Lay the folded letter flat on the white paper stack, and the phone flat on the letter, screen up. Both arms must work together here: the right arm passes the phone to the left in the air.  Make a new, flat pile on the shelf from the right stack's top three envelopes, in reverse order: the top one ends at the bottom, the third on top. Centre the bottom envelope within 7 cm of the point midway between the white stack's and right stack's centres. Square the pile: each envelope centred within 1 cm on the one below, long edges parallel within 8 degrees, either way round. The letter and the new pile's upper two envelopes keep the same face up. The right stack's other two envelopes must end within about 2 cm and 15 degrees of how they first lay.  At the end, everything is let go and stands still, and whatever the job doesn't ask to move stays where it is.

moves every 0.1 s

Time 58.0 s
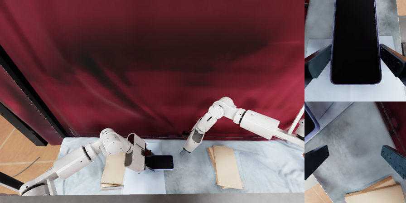C545 R550693352479598503558509581093e617599307 L500697331555583500501500400078e408631282 E500545

R565511516492528491500e512502495
R525504504497511497500e506501498
R504501500
hold
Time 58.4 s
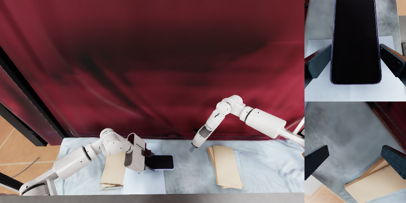C545 R561695354485599502572509569093e620600306 L500697331555583500501500400078e408631281 E500545

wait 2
R512504512501508500500e501502499
R543515538503529499500e504507495
R584528553504549496500e507512491
R612536542503556495500e510514489
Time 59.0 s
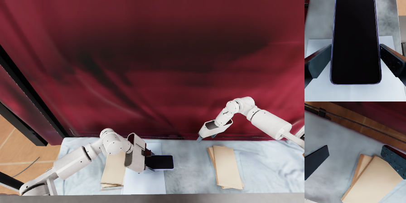C545 R580701369490599511594506534093e621602304 L500697331555583500501500400078e408631282 E500545

R610537518501550495500e510512489
R575526501500532496500e506508493
R529511496500512498500e503503497
R505502499
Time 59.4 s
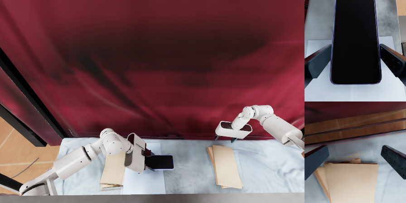C545 R613712373502599513599500483093e625605301 L500697331555583500501500400078e407631281 E500545

hold
hold
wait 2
L483515506499495500490e489506492
L449542517499485499490e469515477
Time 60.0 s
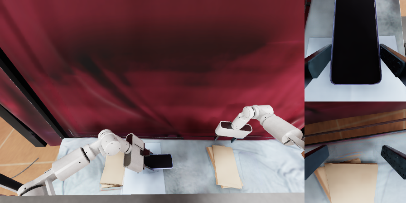C545 R613712373502599514599500483093e625605301 L495701333557582504507500400078e405632280 E500545

L439547517500483500490e465515472
L467524506500492501490e483507485
L494504500
hold
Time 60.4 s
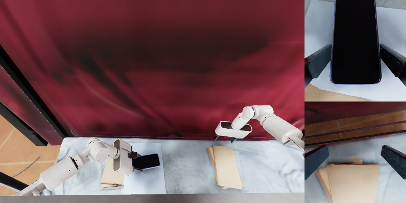C545 R613712373502599514599500483093e625605301 L482711336555583510518500402078e397635273 E500545

hold
hold
R500500500500500500460 L499506500
R500500500500500500460 L498512501
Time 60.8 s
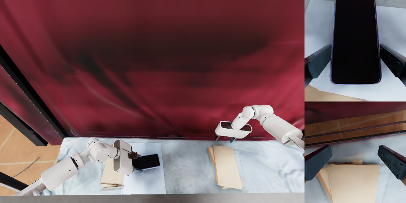C545 R613712373502599514599500483075e625605301 L482712336555583510518500402078e398635273 E500545

R500501500500500500460 L498510501
R500501500500500500460 L499506501
R500500500500500500460 L500505501
R500500500500500500460 L500503500500500500518
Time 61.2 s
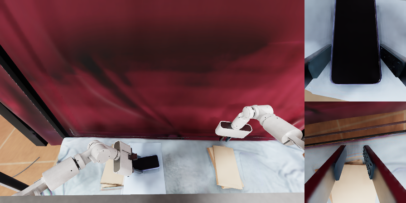C545 R613712373502599514599500483022e625605301 L481715336555583509518500402081e398635273 E500545

R500500500500500500471 L500501500500500500518
R500500500500500500484 L500501501500500500511
hold
hold
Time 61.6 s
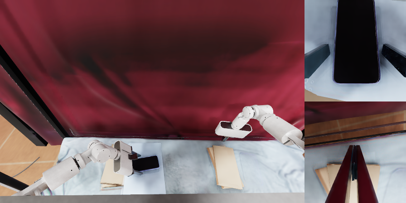C545 R612712373502599514599500483000e625605301 L482715336555583510518500402094e398635274 E500545

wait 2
L499494500
L498489499
L498489500
L498491500
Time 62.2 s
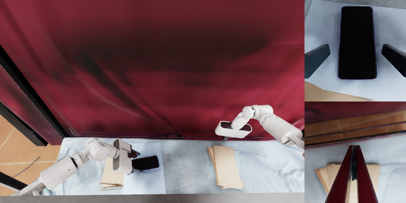C545 R612712373502599514599500483000e625605301 L481710337555583510518500402094e397635274 E500545

L498492499
L498493500
L498493500
L499494500
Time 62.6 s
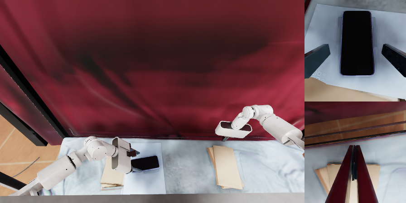C545 R612712373502599514599500483000e625605301 L481707337555583510518500402094e396635273 E500545

L499495500
L498495500
L498496500
L498497499
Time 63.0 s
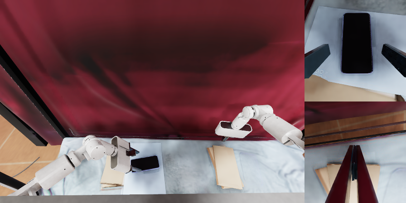C545 R612712373502599514599500483000e625605301 L480705336555583510518500402094e395635273 E500545

L499497499
L499497500
L498497500
L498498500
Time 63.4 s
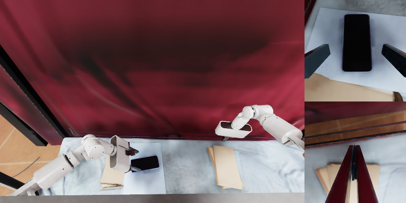C545 R612712373502599514599500483000e625605301 L479703336555583510518500402094e394635273 E500545

L499498500
L499497500
L499497500
L499498500
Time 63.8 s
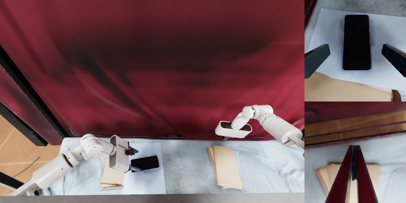C545 R612712373502599514599500483000e625605301 L479702336555583510518500402094e393635273 E500545

L499498499
L499497499
L499498500
L499498500
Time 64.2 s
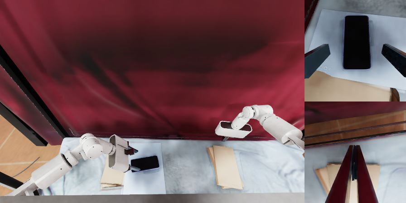C545 R612712373502599514599500483000e625605301 L479701336555583510518500402094e393635273 E500545

hold
hold
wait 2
L500499505501497499500e502502497
L501494519502490497500e507505491
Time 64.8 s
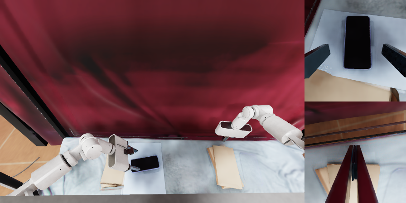C545 R612712373502599514599500483000e625605301 L478700338556582513522500402094e394636272 E500545

L498488537504482494500e515509484
L490484549505474492500e521511476
L475486554505467491500e526512470
L457490552505463492500e530511465
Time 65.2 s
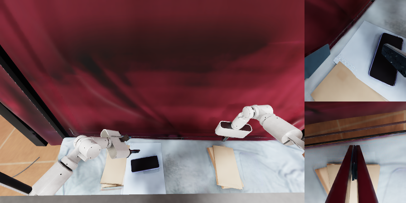C545 R612712373502599514599500483000e625605301 L473694357554575539556502417094e402639263 E500545

L436498542503460493500e532509462
L421506527502460495500e533505461
L413514508501462497500e533502462
L414519491499466499500e531499465
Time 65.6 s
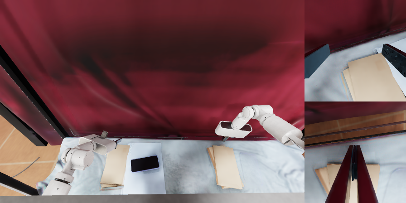C545 R612712373502599514599500483000e625605301 L435697369523569568595498470094e417642245 E500545

L425520480498472501500e526497472
L443516478498480502500e519497479
L467510484499489502500e511498488
L489504494500496501500e504499495
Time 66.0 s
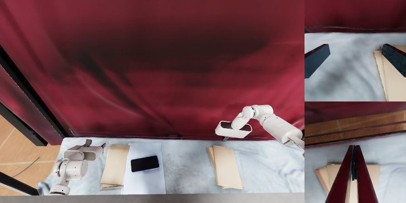C545 R612712373502599514599500483000e625605301 L414703361503571570600500496094e424640237 E500545

L498501499
hold
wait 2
R500503498499500500500
R499505497498500501500
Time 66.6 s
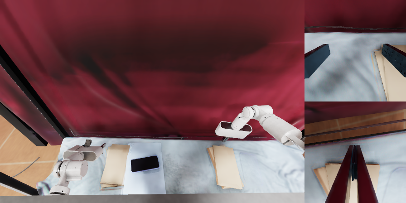C545 R613713373503599513599500483000e625605301 L414703361503571570600500496094e424640237 E500545

R499505497
R499504497499500500500
R499504497
R499504498499500500500
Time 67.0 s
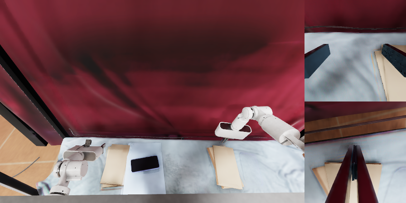C545 R612714371502599511599500483000e623605302 L414703361503571570600500496094e424640237 E500545

R500504498498500500500
R499503498
R498502499
R500503498499500501500
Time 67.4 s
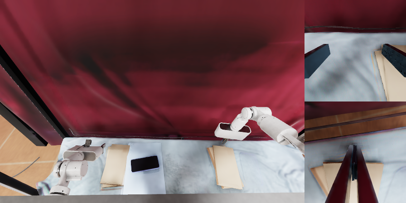C545 R612716370502600509599500483000e621605302 L414703361503571570600500496094e424640237 E500545

R500503498
hold
R499501499
R499500498
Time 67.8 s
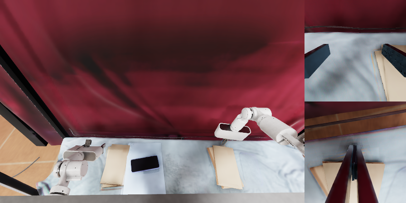C545 R611716370501600509599501484000e621605302 L414703361503571570600500496094e424640237 E500545

R500500497
R500501496
R500501496
R500500497
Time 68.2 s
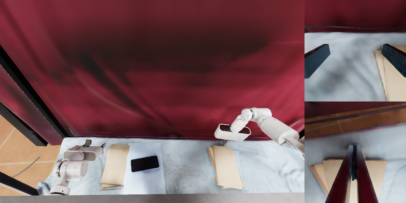C545 R611716369501600509599501484000e623606301 L414703361503571570600500496094e424640237 E500545

hold
hold
hold
hold
R500500498
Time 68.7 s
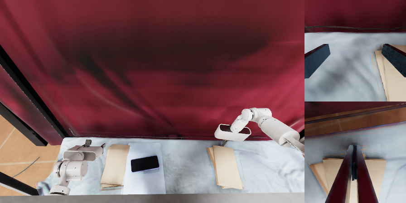C545 R611716368501600509599501484000e623607301 L414703361503571570600500496094e424640237 E500545

R499499496
R499500496
R500500497
R500500498
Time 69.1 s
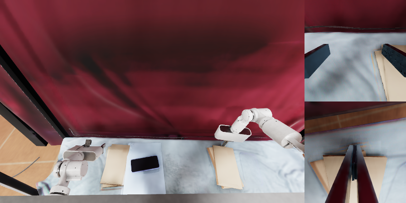C545 R611716367501600509599501484000e625607299 L414703361503571570600500496094e424640237 E500545

R500500497
R499500496
R500501497
R500501497
